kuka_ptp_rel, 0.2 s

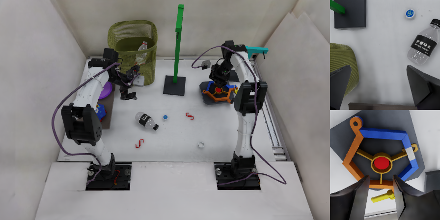R joints 3 134 131 -80 -14 -69, 466 -270 102, 8 25 -96, 95 -30 1, 39. L joints -6 97 92 -68 45 90, 355 173 205, 12 -73 -67, -96 10 -28, 89. Camera -190 44 943, 50 -1 -87, -1 -100 0

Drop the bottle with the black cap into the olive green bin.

R: GRIP(39.3)
L: PTP_REL {A1 -3.11, A2 0.78, A3 -2.75, A4 -0.74, A5 -5.19, A6 3.83}
